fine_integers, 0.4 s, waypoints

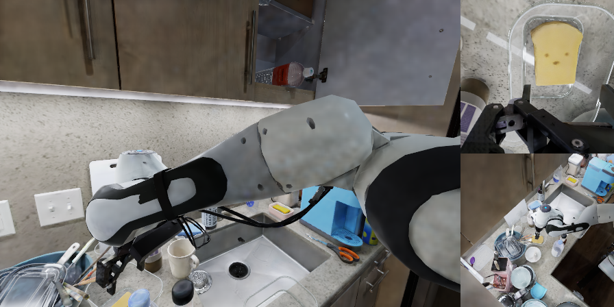R 637 529 113, 7 15 -99, -66 75 7, 79. Camera 165 462 540, 89 -41 -21, -41 -91 3
63679,52927,11267,-10651,28268,1771,7864

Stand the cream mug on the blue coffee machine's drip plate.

63623,35797,14904,-8160,26008,1935,4995
